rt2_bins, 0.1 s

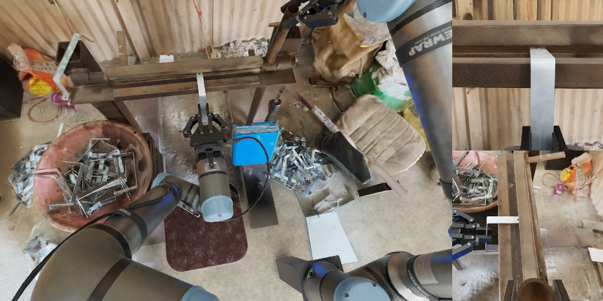R 629 -195 945, 17 64 -75, 99 -9 15, 31. L 576 1 693, 100 -1 -8, -1 -100 2, 18. Camera 228 23 1286, 33 -11 -94, -16 -99 6

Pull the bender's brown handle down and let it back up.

0 128 128 128 128 128 128 163 129 128 128 128 127 128 255
